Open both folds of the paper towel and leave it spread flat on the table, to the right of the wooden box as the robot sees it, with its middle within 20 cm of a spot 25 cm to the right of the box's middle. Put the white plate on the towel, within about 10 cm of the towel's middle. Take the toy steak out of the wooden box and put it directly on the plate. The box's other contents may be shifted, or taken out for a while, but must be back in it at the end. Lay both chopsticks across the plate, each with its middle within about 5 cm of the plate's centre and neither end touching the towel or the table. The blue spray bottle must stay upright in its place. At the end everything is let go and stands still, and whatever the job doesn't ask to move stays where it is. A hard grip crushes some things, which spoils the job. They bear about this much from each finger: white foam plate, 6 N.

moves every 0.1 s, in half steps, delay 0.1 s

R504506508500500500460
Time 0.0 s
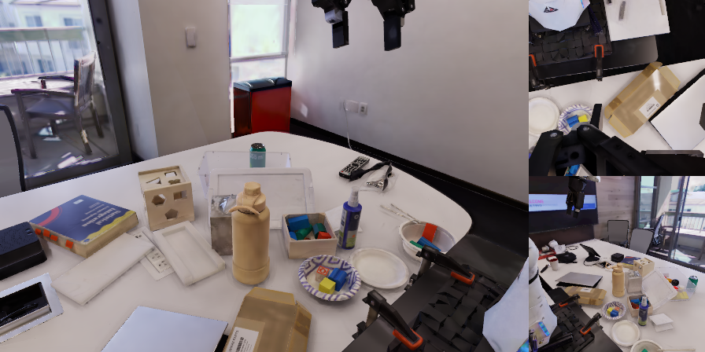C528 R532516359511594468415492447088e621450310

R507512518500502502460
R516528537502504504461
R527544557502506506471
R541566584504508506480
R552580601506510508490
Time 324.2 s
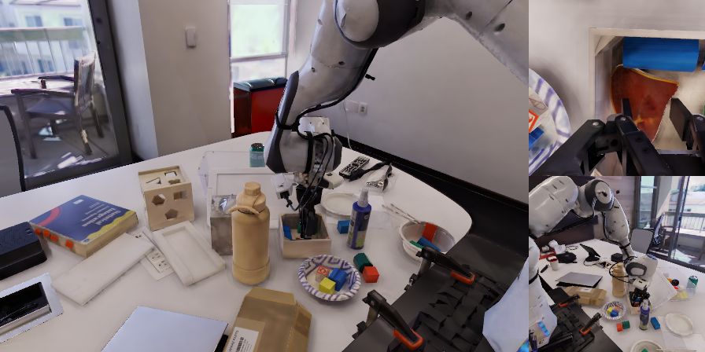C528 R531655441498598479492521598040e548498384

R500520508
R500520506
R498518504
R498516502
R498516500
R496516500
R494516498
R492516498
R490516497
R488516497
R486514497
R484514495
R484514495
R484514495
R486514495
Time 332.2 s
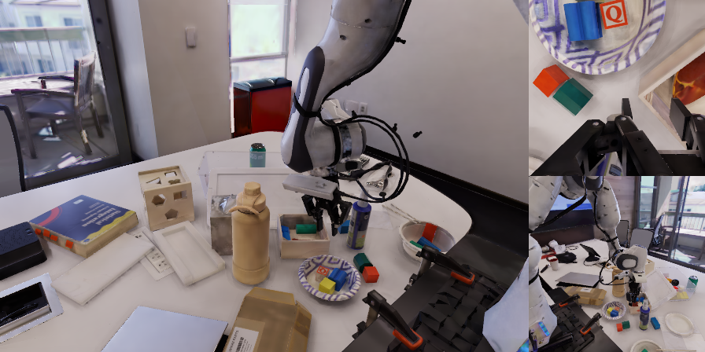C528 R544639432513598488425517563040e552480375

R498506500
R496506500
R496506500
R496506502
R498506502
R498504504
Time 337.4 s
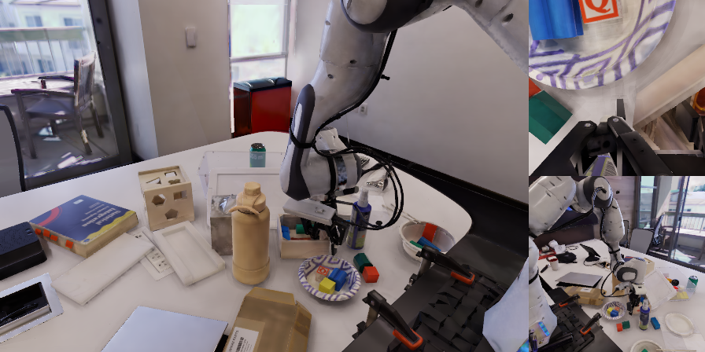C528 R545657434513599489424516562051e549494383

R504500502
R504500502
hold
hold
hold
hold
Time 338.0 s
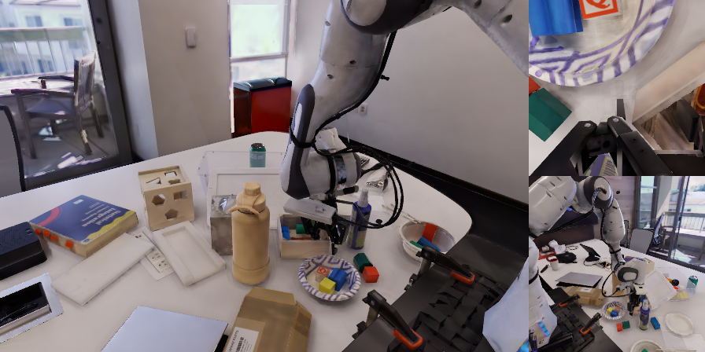C528 R545657434513599488424517562051e549495384

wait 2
R502494498
R502488498
R502470498
R502450496
R498426498
R496404498
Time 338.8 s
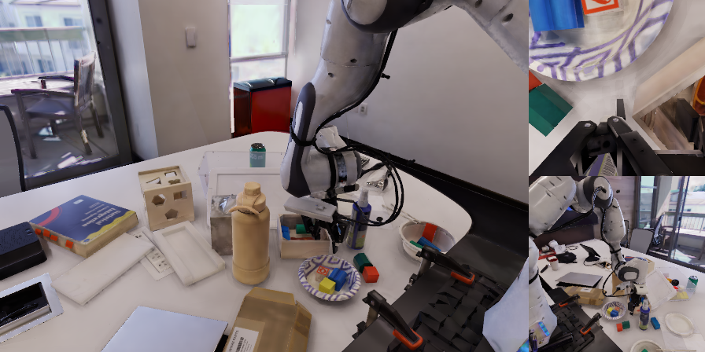C528 R546655436513598488423518562051e550492383

R488402501504514500500
R480408503506526500500
R468436510508550500500
R459460516510568501500
R459492520512574501500
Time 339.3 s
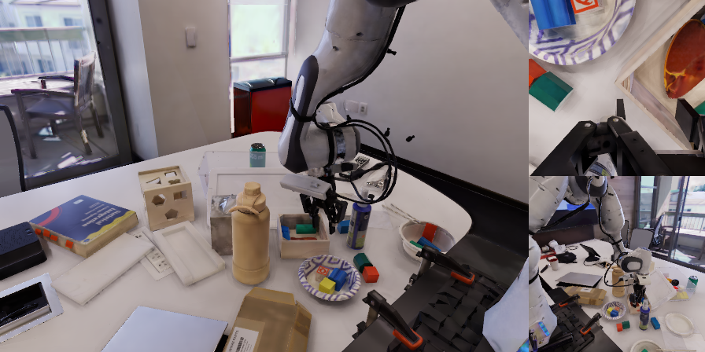C528 R543643440511599489432515571051e551486379

R459516524512572501500
R471540520508554500500
R481558517506538500500
R489564511504524498500
R490564507504516500500
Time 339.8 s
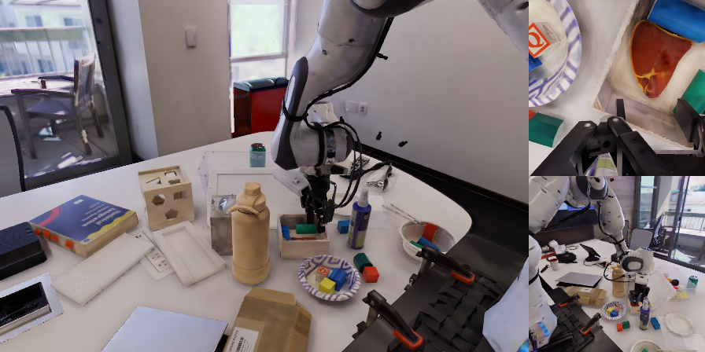C528 R538645443507599491458512590051e549489379

R488552505504510500500
R486540507506510502500
R486524509506508504500
R486512509506508504500
R488506507504508504500
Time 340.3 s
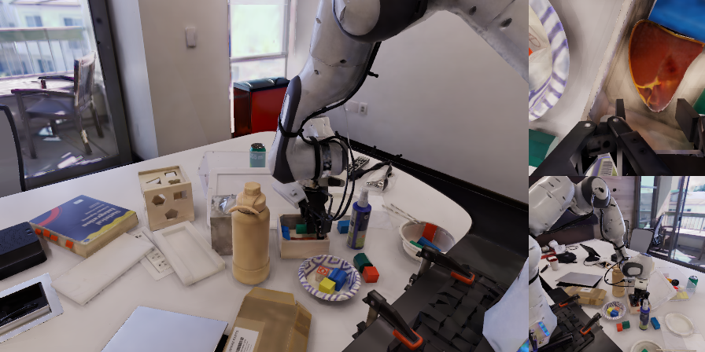C528 R539653443509599490460513591051e546496381

R488504507504508504500
R488504505504508504500
R490504503504508504500
R492504502504506502500
R496502500
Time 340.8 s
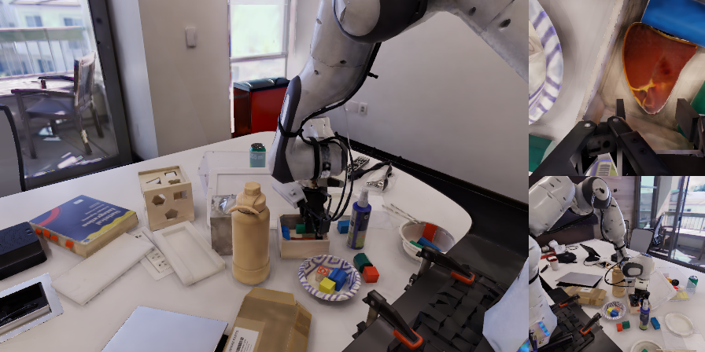C528 R537653444507599491462511592051e546496382

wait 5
R502500498
R502502498
R500508496
R500512496500498500500
R498516496
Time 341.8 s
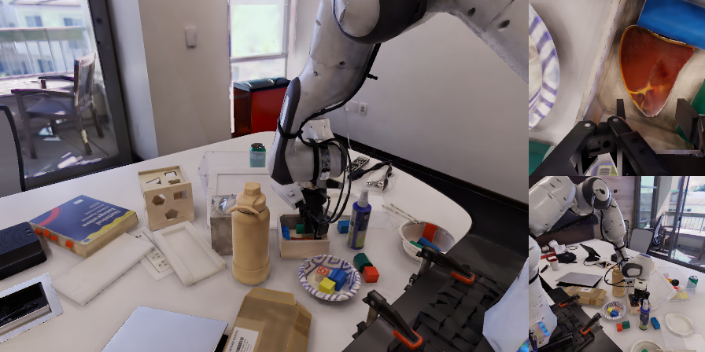C528 R537654444507599492463510592051e546497382

R498518498500496502500
R498518500
R498518502
R498516504
R496514504
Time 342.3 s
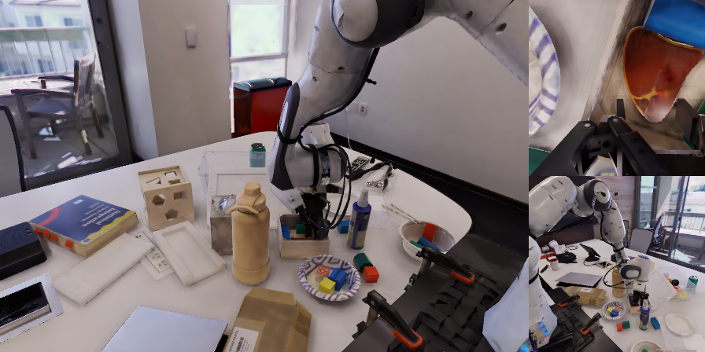C528 R537657443507599492463510592051e546498382

R496512506
R494510506
R496510504
R496510504
R496510504
R496510504
R496510504
R496510504
R496510504
R496510504
R496508504
R496508504
R496508504
R496508504
R496508504
R496508504
R494506502498498502500
R492504500498500504500
R492502498496504506500
R490502497496504506500
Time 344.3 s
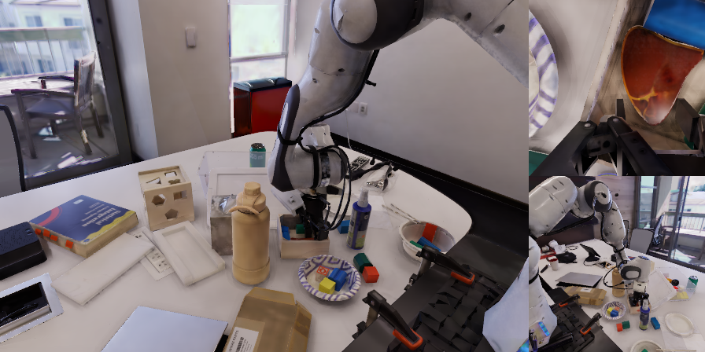C528 R537657443506599492464510593051e546499383

R490502497494504506500
R488506497496500504500
R488508495
R488510495
R490510495
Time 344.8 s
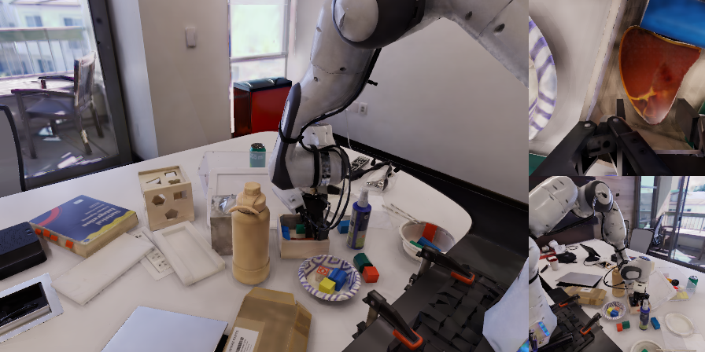C528 R537657443505600492466509594051e547499383

R488510495
R488510495
R490510495
R490510495
R488510495
R490510495
R490510495
R488510495
R488510495
R488510495
R488510495
R490510495
R488510495
R488506495
R488502495
R488496495496500502500
R488488495
R488486495
R490484495496502502500
R492484494
R494484494
R496484494
R496484494
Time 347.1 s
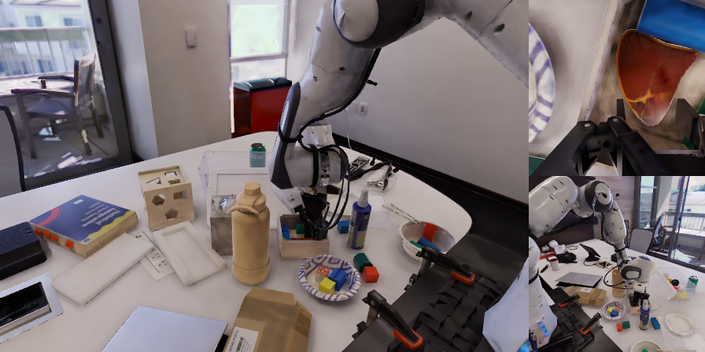C528 R536657443504600492466509594051e547498383

R496486494
R498488494
R502492496
R504496498
R506500498
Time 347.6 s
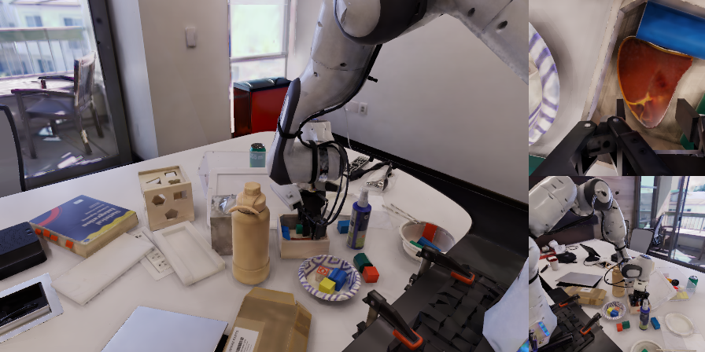C528 R535656443503599490467510594051e547497383

R506500498
R504502496
R504502496
hold
hold
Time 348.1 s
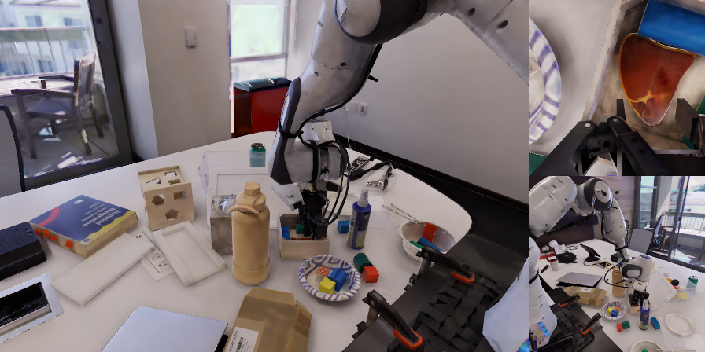C528 R536656443504599490467511594051e547497383

hold
hold
hold
hold
hold
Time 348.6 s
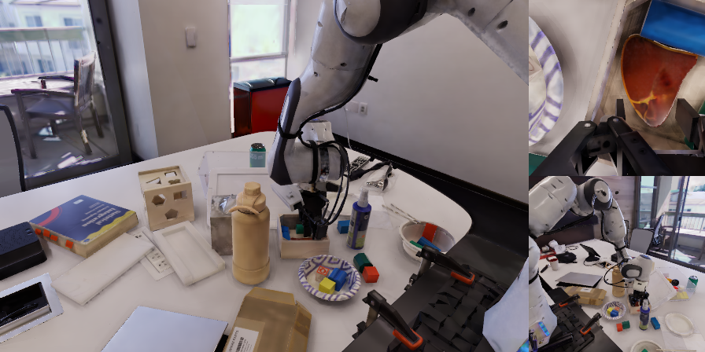C528 R536656442504599490467511594051e547497383

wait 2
R500500504
R498502504
R498504504
R498506504
R498510504
R498514502
R498516502
R498520502
R498522502
R498524502
R496524504
R496522504
R494520504
R492518504
R492518504
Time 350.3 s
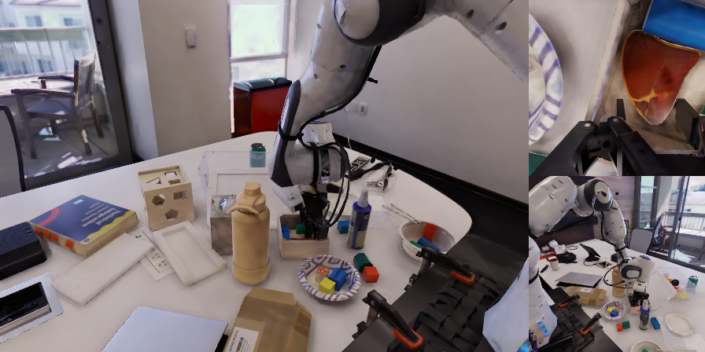C528 R537657442504599490467511594051e547498383

R492518504
R492516506
R494514506
R496512504
R498510500
R498510500
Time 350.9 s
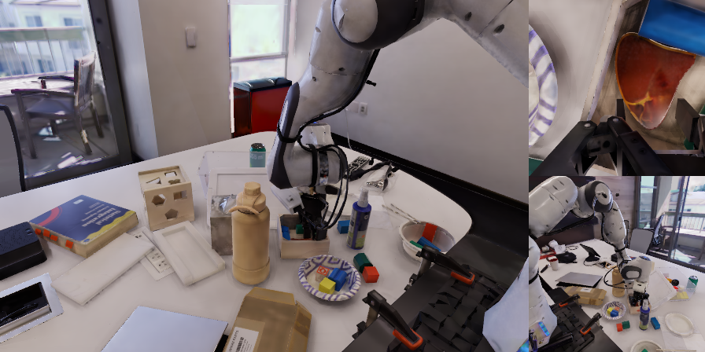C528 R536658443504599491467510594051e547499383

R498510500
R498510500
R498508500
R498508500
R498508500
R498508500
R498508500
R498508500
R498508500498500500488
R498510500498500500489
R498510502500500500491
R500512500500500500495
R500512500500500500495
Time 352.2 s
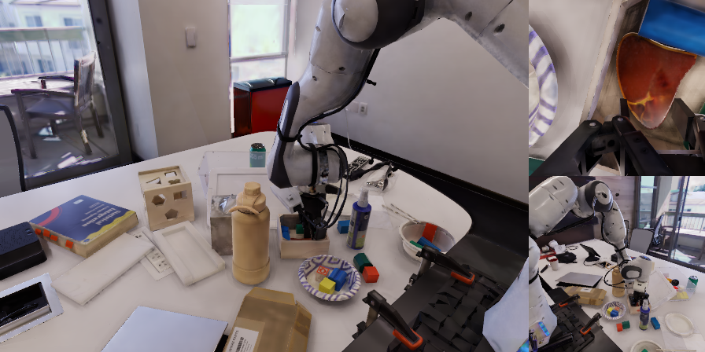C528 R536657443504599490467510594044e547499383

R500512500500500500495
R500512500
R500512500
R500512500
R500512500
R500512500
R500512500
R500512500
R500512500
R500512500
R500512500
R500512500
R500512500
R500512500
R500512500
R500512500
R500512500
R500512500
R500512500500500500514
R500512500500500500507
R500512500500500500506
R502508500
R502504498
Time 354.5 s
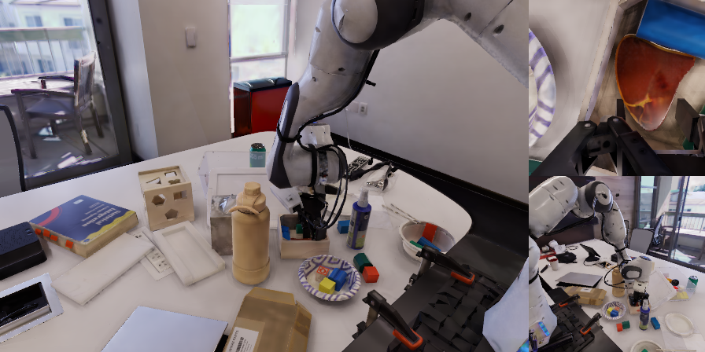C528 R535658443504599490467510594051e547499383

R504504498
R502504498
R502504498
R502504498
R504504498
R504504498
R502504498
R502506498
R502506498
R502508498
R502508498
R502508498
R502508498
R502508498
R502508498
R502508498
R502508498
R502508498
R502508498
R502508498
R502508498
R502508498
R502508498
R502498498
R500490500
R502482500500502500494
R502474500500502498494
R508470500502506496495
R512468499504508494500
R516468499504508492500
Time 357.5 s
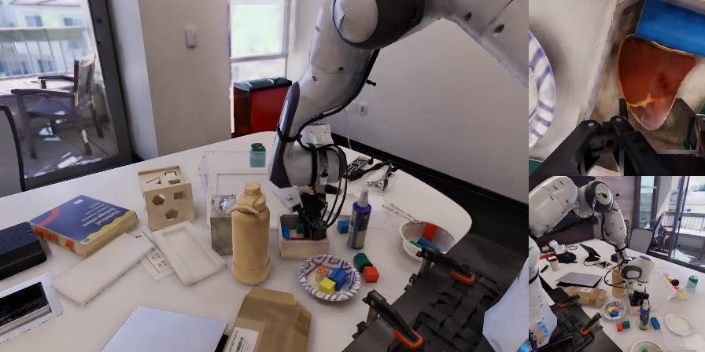C528 R536657443504599490469510594046e547499383

R518470499504506492500
R514476497504504494500
R512480497502502494500
R510482497
R510482499
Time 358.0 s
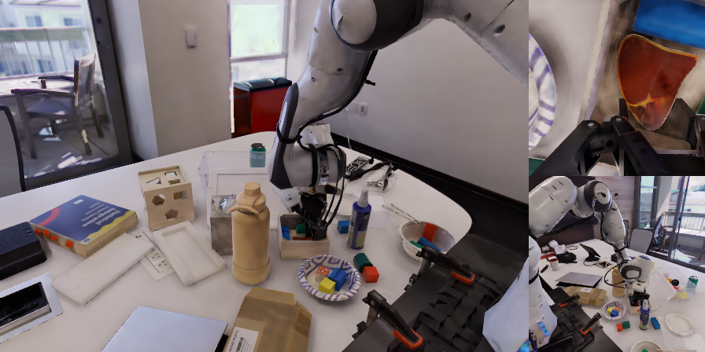C528 R537657443506599491472510596046e546499382

R510482499
R510482499
R508482500
R508482500
R506482498
R504484496
